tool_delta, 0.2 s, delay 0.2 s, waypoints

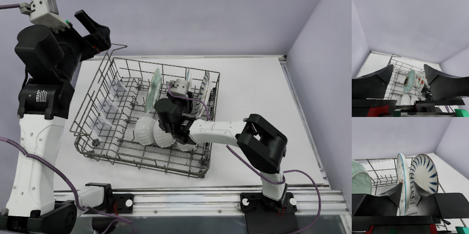R 47 665 491, 39 4 92, 92 -11 -39, 34. L -232 379 482, 5 2 100, 92 -39 -4, 88. Camera 856, 0 87 50, 100 0 0

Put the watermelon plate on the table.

R500500500500501500466 L500500500
